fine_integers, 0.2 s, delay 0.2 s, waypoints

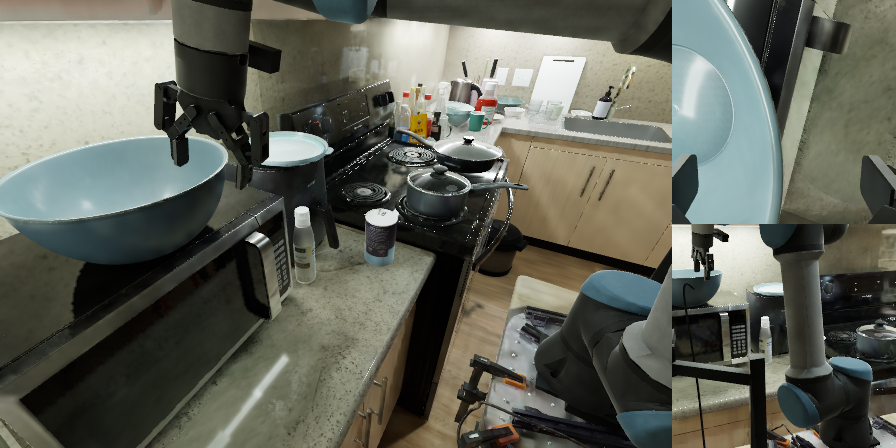R 554 298 361, 24 6 -97, -94 -25 -24, 85. Camera 197 555 533, 45 -72 -53, -85 -53 0
55372,29778,36109,-23312,17868,-2224,8474

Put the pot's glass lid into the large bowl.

46422,19536,40109,-25445,15058,-5120,8498
